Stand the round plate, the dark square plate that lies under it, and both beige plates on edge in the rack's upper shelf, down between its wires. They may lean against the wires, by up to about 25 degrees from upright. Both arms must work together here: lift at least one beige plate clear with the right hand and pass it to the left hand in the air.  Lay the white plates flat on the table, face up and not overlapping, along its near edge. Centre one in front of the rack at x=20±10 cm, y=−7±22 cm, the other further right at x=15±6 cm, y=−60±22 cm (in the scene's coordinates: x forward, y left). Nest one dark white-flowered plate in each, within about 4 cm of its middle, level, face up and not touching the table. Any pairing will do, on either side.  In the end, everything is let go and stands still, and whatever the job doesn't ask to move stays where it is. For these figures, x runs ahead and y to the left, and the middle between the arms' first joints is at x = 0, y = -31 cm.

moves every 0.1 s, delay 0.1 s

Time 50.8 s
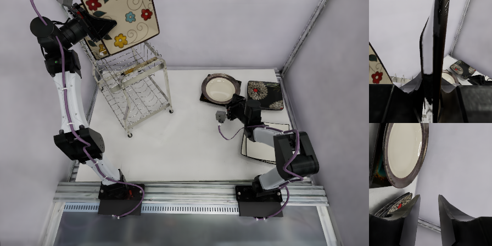C561 R562707404460538583479408532028 L438603409574482565564489424013

R513561498476500495500 L478506511500501502490
R513559502477500495500 L477505511500501502490
R513555497478501496500 L480505509499501501490
R508549493480501497500 L483506508497501499490
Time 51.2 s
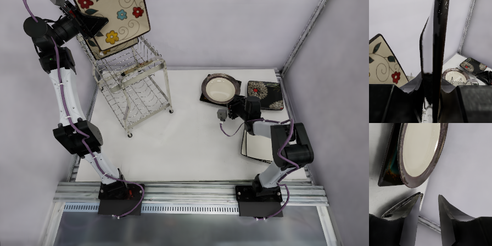C561 R564714408462545580476411539028 L432604412574482565565497424013

R504544491483500498500 L487506507496501499490
R503541491484500499500 L489505506496501498490
R502541490484501499500 L489504505495500498490
R502538490485501499500 L489505505494500497490
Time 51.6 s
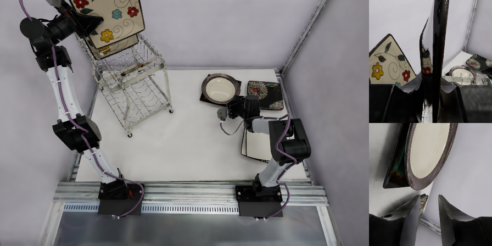C561 R565718410462549578475413543028 L427605415575482563565503424013

R502536491486501499500 L489506506494499496490
R504536491486501499500 L489507507493499496490
R503536491486501499500 L489508508493499495490
R503534491486501499500 L490507508492499495490
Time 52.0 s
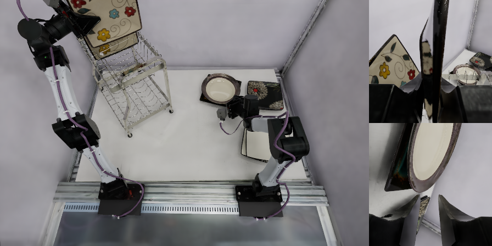C561 R564719411462550578475414543028 L425605415576483563564507424013

R503532490487501499500 L492507506492499494490
R504532488487501499500 L495506505491499493490
R504533486487501499500 L496504503491499493490
R504533486487501499500 L497505504490499493490
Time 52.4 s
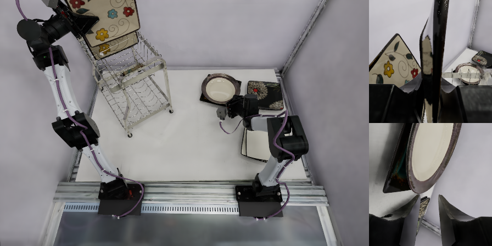C561 R564719412462550578475414543028 L423605416576483562564509424013

R504533486487501499500 L496506504490499493490
R504531487487501499500 L496506504490499493490
R503525487489501499500 L497505504492499494490
R502519489491501500500 L497504504494499495490
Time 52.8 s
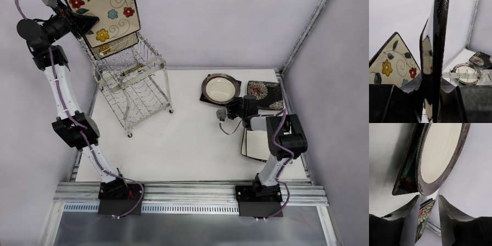C561 R565724410463555575474416548028 L423606416576483563564503423013

R501512492494501500500 L497503504496498497490
R502509494495501500500 L498501503498498498490
R501506496497501500500 L498500503
R501503498 L498498502
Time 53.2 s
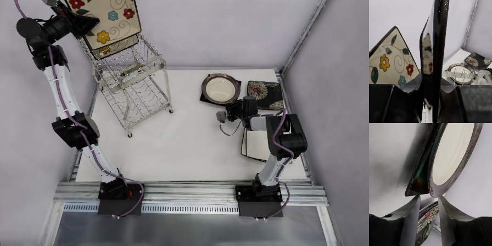C561 R565727408463559572473419553028 L423607417575485564564496423013

L499497502503498500490
L499497501503499501490
L499497500
L500498500
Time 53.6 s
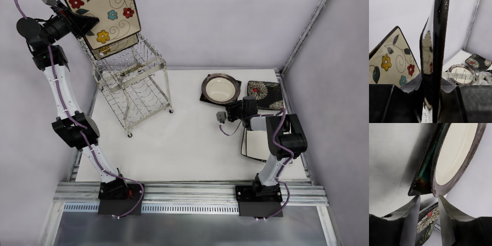C561 R565728408464560572474420554028 L423607417574484565565497424013

hold
hold
hold
hold
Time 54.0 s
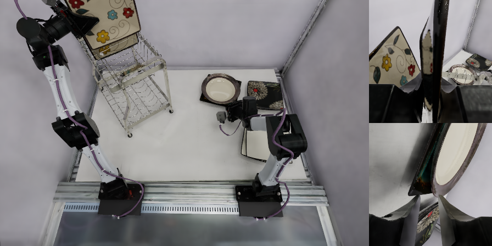C561 R565728408464560572474420554028 L422607417574484565565497424013

hold
hold
hold
hold
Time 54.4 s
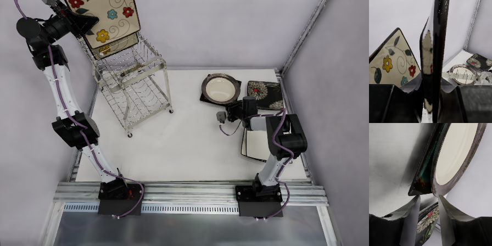C561 R565728408464560572474420554028 L422606417574483565565499424013

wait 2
R500499503 L500502499
R499499507 L500503499
R497501511 L500507499498499500490
R494501516 L500510499497498500490
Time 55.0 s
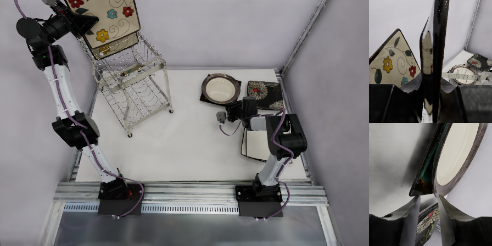C561 R565729408464561571474421555028 L422606417575483565565500424013

R494498520 L500515499496497500490
R492495521503500501500 L501515496496497500490
R491496519 L504512491498497500490
R490497518 L506509486
